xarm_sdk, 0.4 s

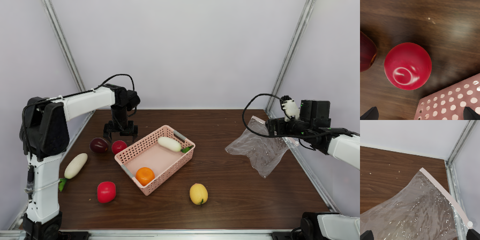R 362 -401 207, 87 -2 -49, 6 -99 15, 95. L 366 260 102, 3 15 -99, 17 -97 -14, 90. Camera -173 1 651, 78 0 -63, 0 -100 0
right.set_servo_cartesian([361.8, -400.6, 206.7, 162.8, -59.0, 18.4])
right.set_gripper_position(850)
left.set_servo_cartesian([366.2, 259.6, 101.7, -172.0, -3.3, 9.7])
left.set_gripper_position(804)

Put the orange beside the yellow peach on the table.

right.set_servo_cartesian([361.8, -400.7, 206.8, 162.8, -59.0, 18.4])
left.set_servo_cartesian([325.2, 222.4, 131.9, -177.5, 0.9, -9.9])
left.set_gripper_position(807)
